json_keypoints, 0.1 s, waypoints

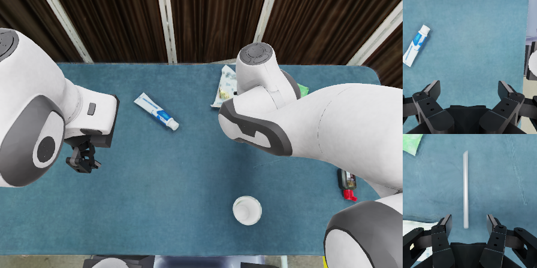R 529 -132 104, 1 -17 -99, -100 -8 1, 52. L 327 246 317, 0 -3 -100, -100 -3 0, 85. Camera 165 8 872, 36 2 -93, 10 -100 1
{"right": {"points": [528.9, -111.2, 222.3, 565.4, -128.9, 103.8, 493.6, -134.8, 104.4]}, "left": {"points": [327.7, 249.5, 436.9, 275.0, 244.9, 317.1, 379.9, 247.9, 316.8]}}

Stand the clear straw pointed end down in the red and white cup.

{"right": {"points": [531.7, -110.8, 217.0, 568.4, -129.5, 98.7, 496.7, -135.2, 99.3]}}
